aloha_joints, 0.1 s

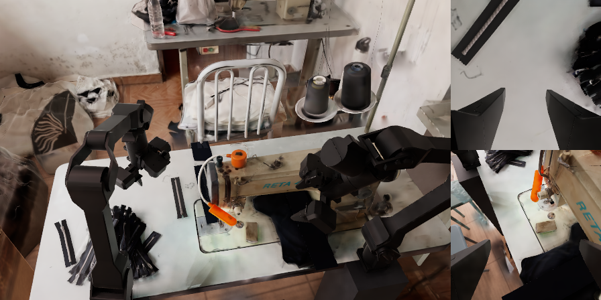R joints 88 52 64 -65 14 18, 50 -106 250, 27 58 -77, 91 -42 0, 85. L joints -14 103 79 -65 0 121, 322 247 94, 2 -1 -100, -70 72 -2, 39. Camera -409 143 895, 70 -13 -70, -18 -98 0
[-0.252, 1.795, 1.386, -1.141, 0.000, 2.114, 0.46, 1.540, 0.905, 1.119, -1.128, 0.252, 0.312, 0.98]

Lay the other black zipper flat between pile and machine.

[-0.070, 1.747, 1.321, -1.123, 0.017, 1.799, 0.46, 1.540, 0.905, 1.119, -1.128, 0.252, 0.312, 0.99]
